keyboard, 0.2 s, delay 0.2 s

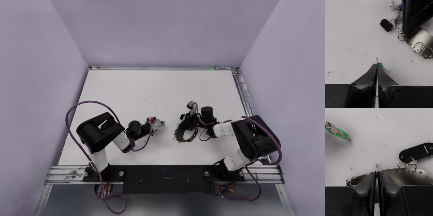R 117 827 387, -76 50 43, 64 42 64, 2. L -3 788 377, 83 14 53, 49 24 -84, 3. Camera 854, 0 86 52, 100 0 0

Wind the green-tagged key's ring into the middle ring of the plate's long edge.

R> x2 L> d9 f2 s1 i2 e1 j3 x3
